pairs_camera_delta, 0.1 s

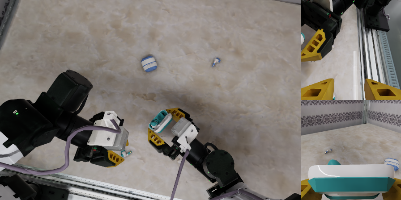R 24 57 661, -74 -62 27, 67 -72 18, 59. L -65 115 582, 75 46 48, -20 84 -50, 29. Camera 779, -1 -24 -97

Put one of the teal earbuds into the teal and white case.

R: position x=-5 y=-1 z=+5 rotation rx=-0.2 ry=+0.3 rz=-2.2 grip=-10 | L: position x=-4 y=-6 z=-15 rotation rx=+1.2 ry=+1.1 rz=-0.4 grip=-1
